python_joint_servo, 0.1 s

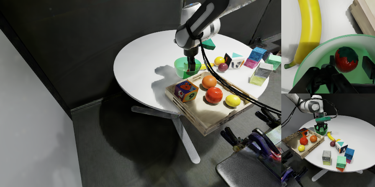R joints 22 48 -21 -97 11 136 -59, 646 18 39, -9 -15 -99, -86 52 0, 53. Camera 145 538 554, 66 -25 -71, -42 -90 -8
arm.servo_j([0.391, 0.840, -0.360, -1.685, 0.188, 2.375, -1.027])
arm.gripper.move(0.053)

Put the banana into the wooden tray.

arm.servo_j([0.396, 0.836, -0.363, -1.688, 0.185, 2.375, -1.024])
